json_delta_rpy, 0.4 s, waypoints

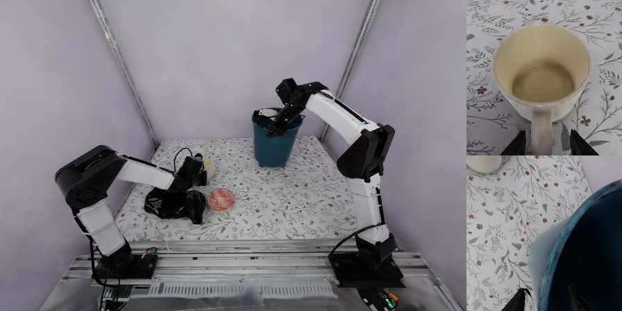R 452 -145 261, 39 38 -84, 90 -34 27, 41. L 378 191 63, 77 -9 -63, -12 -99 0, 40. Camera -168 1 650, 76 3 -64, 1 -100 -4

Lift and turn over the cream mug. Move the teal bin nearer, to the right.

{"right": {"position": {"x": 0.2, "y": -0.3, "z": -2.1}, "rotation": {"roll": -0.4, "pitch": 0.6, "yaw": 0.0}}, "left": {"position": {"x": 0.5, "y": 0.3, "z": 0.9}, "rotation": {"roll": 0.0, "pitch": -0.1, "yaw": 0.1}}}
